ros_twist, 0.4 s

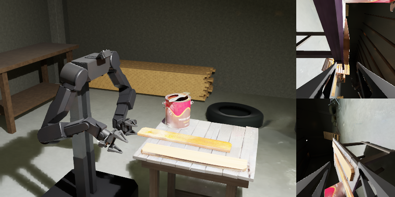R 464 -303 97, 90 -1 -43, -43 -8 -90, 71. L 373 58 15, 96 -28 0, 0 1 100, 51. Base. Camera 1118 -1585 888, -35 87 -34, 93 37 0

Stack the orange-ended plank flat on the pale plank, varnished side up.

right_twist: {linear: {x: 0.000, y: -0.001, z: 0.000}, angular: {x: 0.00, y: 0.00, z: 0.00}}
right_gripper: {position: 0.071}
left_twist: {linear: {x: 0.066, y: 0.016, z: -0.015}, angular: {x: 0.02, y: 0.06, z: 0.02}}
left_gripper: {position: 0.046}
cmd_vel: {linear: {x: 0.000, y: 0.000}, angular: {z: 0.000}}
